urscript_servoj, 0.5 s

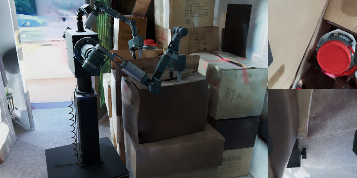R joints -39 70 93 -99 18 150 -2, 474 -425 1018, 1 -2 -100, 0 -100 2, 80. L joints -53 75 59 -94 5 -54 -31, 455 116 1037, -5 -43 -90, -21 89 -41, 80. Camera -295 -1652 1468, 35 87 -34, 93 -38 0
servoj([-0.6780, 1.2252, 1.6254, -1.7333, 0.3098, 2.6263, -0.0344]) # right
rq_move(0) # right
servoj([-0.9204, 1.3010, 1.0376, -1.6327, 0.0941, -0.9338, -0.5452]) # left
rq_move(0) # left

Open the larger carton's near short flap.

servoj([-0.8616, 1.5372, 1.2543, -1.3910, -0.0162, -1.2667, -0.9409]) # left
